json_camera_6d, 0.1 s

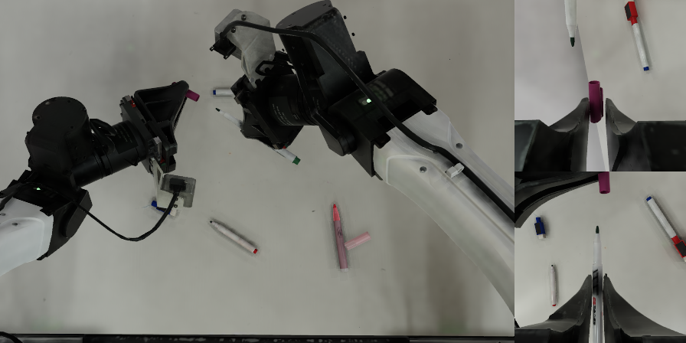R -12 -64 626, -68 -7 73, 53 -74 42, 9. L -109 -105 662, 81 -42 41, -18 50 85, 12. Camera 736, 0 -18 -98
{"right": {"position": [-0.012, -0.064, 0.626], "rotation": [-0.512, -0.670, -0.538, 0.529, -0.739, 0.418], "gripper": 0.009}, "left": {"position": [-0.109, -0.105, 0.662], "rotation": [0.558, 0.761, -0.330, -0.176, 0.497, 0.849], "gripper": 0.012}}

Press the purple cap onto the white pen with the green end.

{"right": {"position": [-0.013, -0.066, 0.634], "rotation": [-0.512, -0.676, -0.530, 0.535, -0.734, 0.418], "gripper": 0.000}, "left": {"position": [-0.097, -0.101, 0.644], "rotation": [0.511, 0.817, -0.267, -0.182, 0.406, 0.896], "gripper": 0.000}}
